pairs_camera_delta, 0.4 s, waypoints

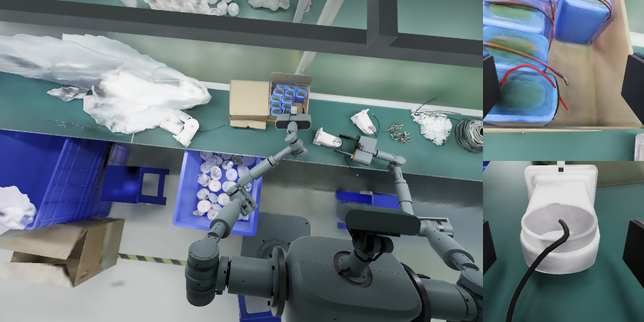R 564 -102 1143, -90 -32 30, 38 -91 16, 88. L 278 -260 1040, 25 -55 79, 96 6 -27, 80. Camera 1560, 0 -17 -99

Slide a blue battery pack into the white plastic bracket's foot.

R: position x=-10 y=-3 z=+5 rotation rx=+0.0 ry=+0.0 rz=+0.1 grip=-1 | L: position x=-6 y=+0 z=+10 rotation rx=+1.1 ry=-8.9 rz=+1.5 grip=-1
